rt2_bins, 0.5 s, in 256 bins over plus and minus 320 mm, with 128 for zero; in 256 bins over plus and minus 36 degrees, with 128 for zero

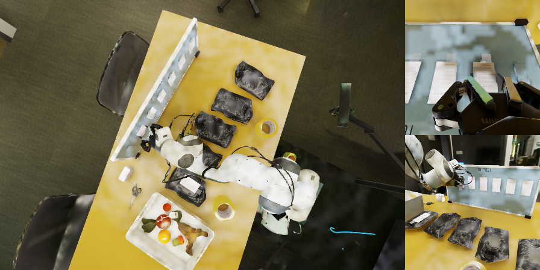R 829 82 226, 77 -4 -64, 5 100 -1, 56. Camera 529 31 1432, 3 -6 -100, -89 -46 0

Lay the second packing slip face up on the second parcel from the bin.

0 128 128 128 128 128 128 211
